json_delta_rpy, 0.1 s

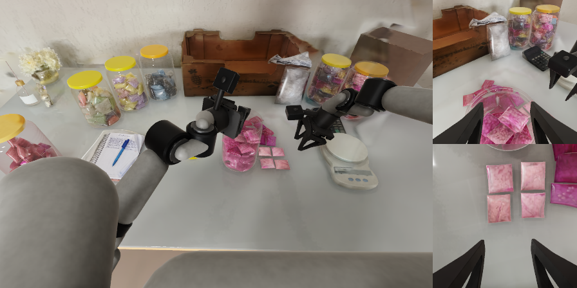R 538 -200 105, 1 37 -93, 100 -3 0, 46. L 511 3 254, 76 -59 -26, -62 -79 -1, 46. Base. Camera 65 60 586, 69 0 -72, 1 -100 0

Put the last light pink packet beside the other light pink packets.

{"right": {"position": {"x": 0.0, "y": 0.4, "z": 0.1}, "grip": 0.53}, "left": {"position": {"x": -0.6, "y": -1.8, "z": 0.2}, "rotation": {"roll": -0.2, "pitch": 0.2, "yaw": -0.4}, "grip": 0.53}}
